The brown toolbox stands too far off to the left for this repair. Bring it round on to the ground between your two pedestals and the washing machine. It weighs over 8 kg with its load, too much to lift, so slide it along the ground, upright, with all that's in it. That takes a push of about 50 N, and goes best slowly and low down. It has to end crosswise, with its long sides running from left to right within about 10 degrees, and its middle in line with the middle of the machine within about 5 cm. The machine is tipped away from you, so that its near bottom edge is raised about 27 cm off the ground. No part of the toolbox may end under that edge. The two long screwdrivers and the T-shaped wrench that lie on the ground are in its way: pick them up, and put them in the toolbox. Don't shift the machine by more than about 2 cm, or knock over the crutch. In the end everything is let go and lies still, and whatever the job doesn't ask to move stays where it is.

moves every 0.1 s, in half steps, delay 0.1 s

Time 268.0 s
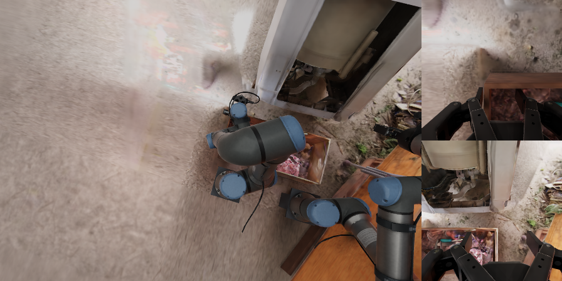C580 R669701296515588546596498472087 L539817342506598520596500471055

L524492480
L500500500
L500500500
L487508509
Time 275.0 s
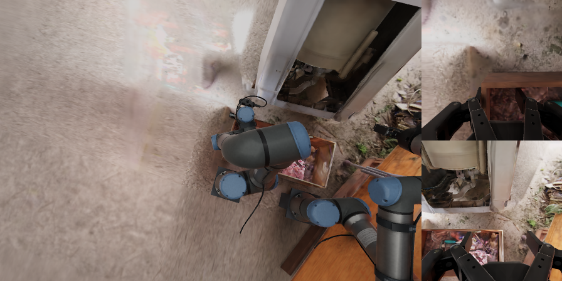C580 R669701296515588546596498472087 L547816337506598520595501470055

L487508511
L492508508
L495504503
L510500494500502500500
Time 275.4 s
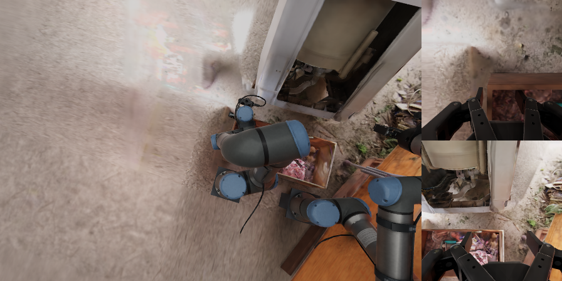C580 R669701296515588546596498472087 L546817338506598520596500471054

L518498488
L526494482
L524492480
L527492478
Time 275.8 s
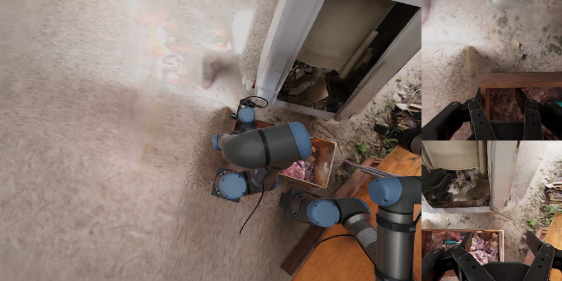C580 R669701296515588546596498472087 L548816337505598520595501470055

L500500500500500500500
L500500500
L487506509
L492506506
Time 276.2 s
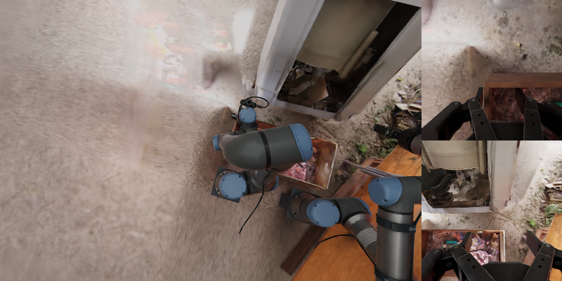C580 R669701296515588546596498472087 L548816337505598520595501470054

L495502505
L510500494
L520500489499500498500
L526498482
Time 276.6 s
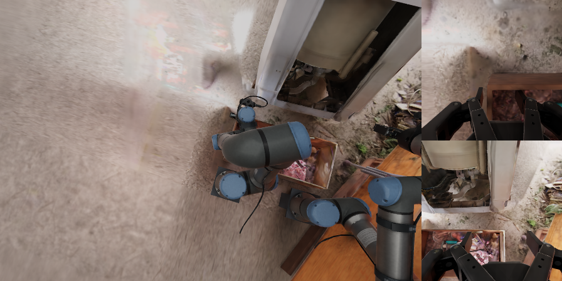C580 R669701296515588546596498472087 L548816337505598520595501470054

L524494482
L527492478
L500500500
L500500500
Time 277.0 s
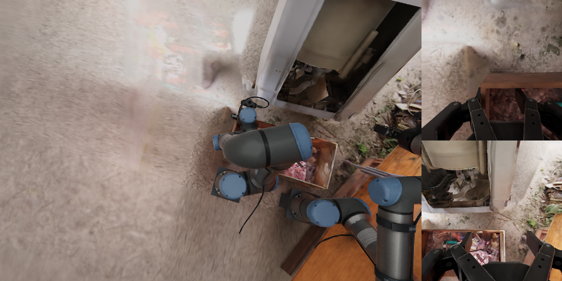C580 R669701296515588546596498472087 L549817336506598520596500470055

L492506506
L496504505
L495502505
hold
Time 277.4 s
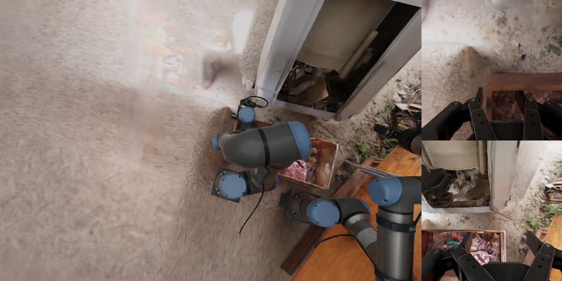C580 R669701296515588546596498472087 L548817337506598520595500470054

L508498494
L516496486
L524492480
L524492480
L527492478
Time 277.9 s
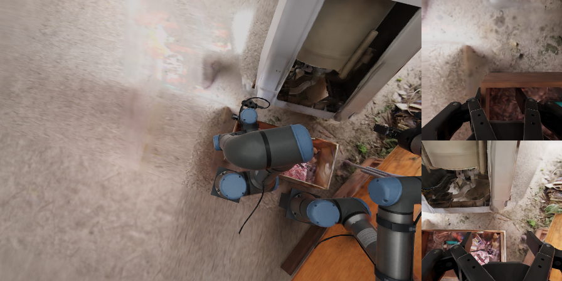C580 R669701296515588546596498472087 L550816336506598520596500470055

L500500500
L500500500500500500500
L492504506
L495504505
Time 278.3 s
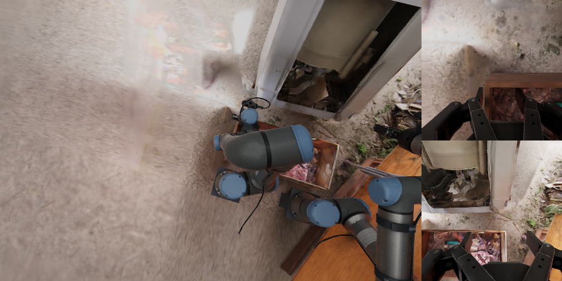C580 R669701296515588546596498472087 L550816336505598520596501471054

L495502505
L510500494
L519500491499502498500
L526498482
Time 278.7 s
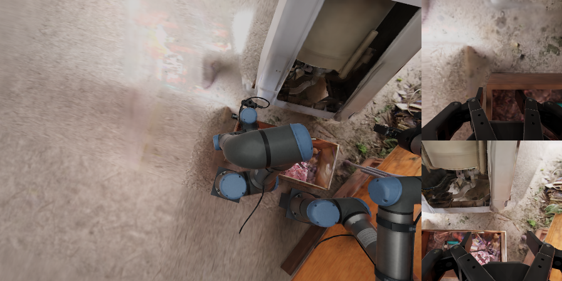C580 R669701296515588546596498472087 L550816336505598520596501470054

L524494482
L527492478
L500500500
L500500500
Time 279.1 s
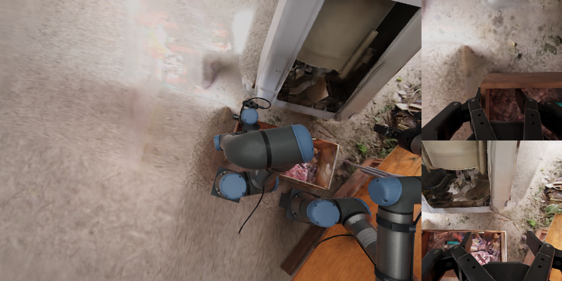C580 R669701296515588546596498472087 L551816335506598520595500470055

L492504506
L497502503
L495502505
L508500492
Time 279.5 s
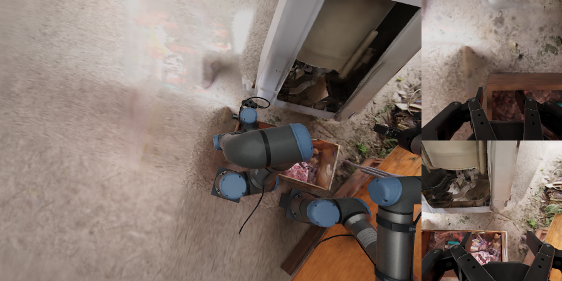C580 R669701296515588546596498472087 L550817336507598520595500470054

L516500486
L522496481
L522492481
L524492480
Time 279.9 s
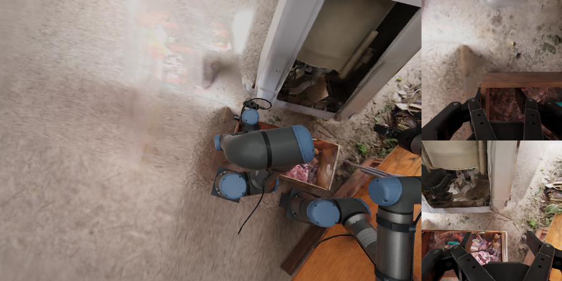C580 R669701296515588546596498472087 L552816335506598520595500470055

L500500500
L500500500
L495502505
L495504505
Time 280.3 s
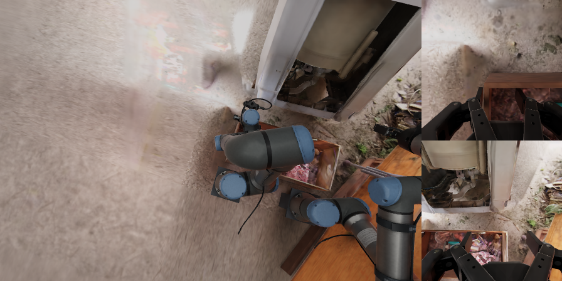C580 R669701296515588546596498472087 L552817335506598520595500470054

L495502505
hold
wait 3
L493492494
L486482490
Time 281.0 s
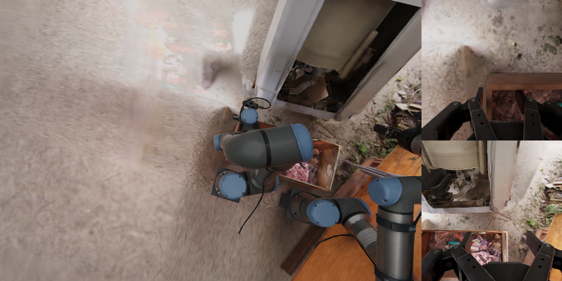C580 R669701296515588546596498472087 L551817335507598519595500470054

L484472489
L488470492
L491468495
L492468498
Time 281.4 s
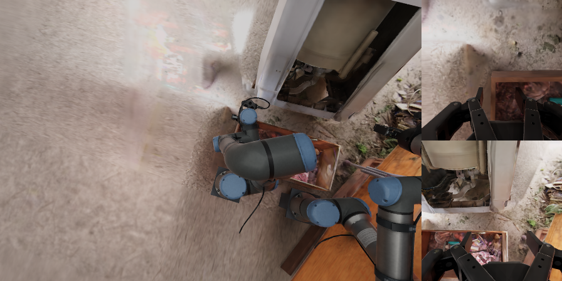C580 R669701296515588546596498472087 L549813334507598519595500470054

L496478499
L498478501
L499474502
L499476502
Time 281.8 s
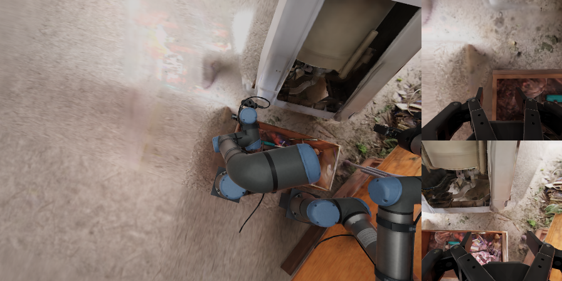C580 R669701296515588546596498472087 L548809333507598519595500470054

L499490502
hold
hold
L498492499
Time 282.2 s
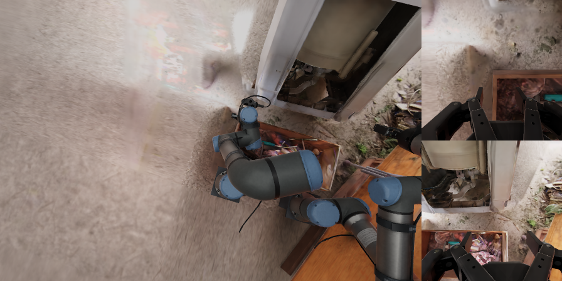C580 R669701296515588546596498472087 L548806334507598519595500470054

L492472500
L484446500
L476420496
L474406489
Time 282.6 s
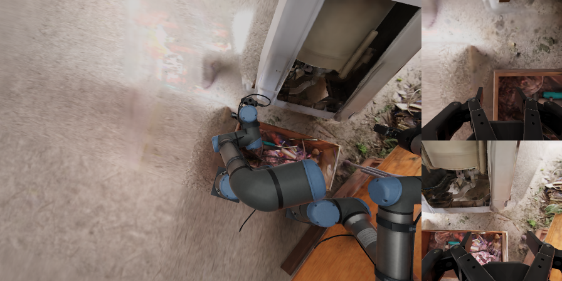C580 R669701296515588546596498472087 L547800333507598519595499470054

L477402479
L480408474
L487426472
L491450479
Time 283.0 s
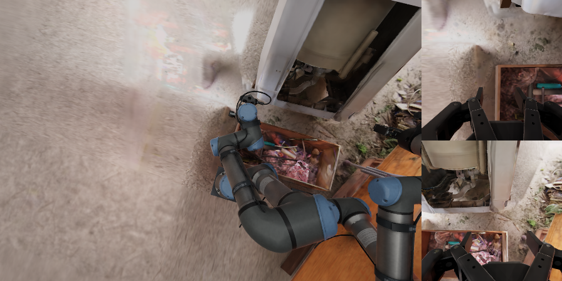C580 R669701296515588546596498472087 L543784329507598519595500470054

L496478491
L498494499
hold
hold
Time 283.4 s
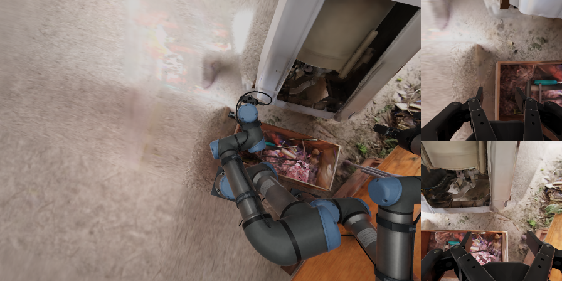C580 R669701296515588546596498472087 L542779327507598519595500470054

hold
hold
hold
hold
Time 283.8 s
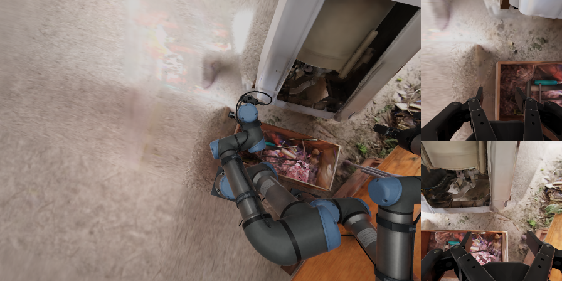C580 R669701296515588546596498472087 L542779327507598519595500470054

hold
hold
hold
hold
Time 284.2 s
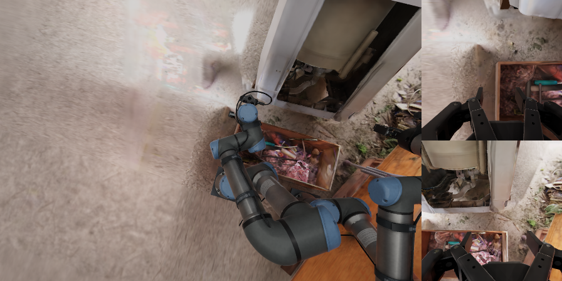C580 R669701296515588546596498472087 L542779328507598519595500470054

hold
hold
hold
hold
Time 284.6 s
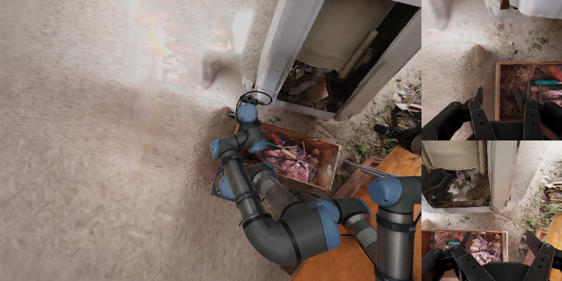C580 R669701296515588546596498472087 L542779328507598519595500470054

done
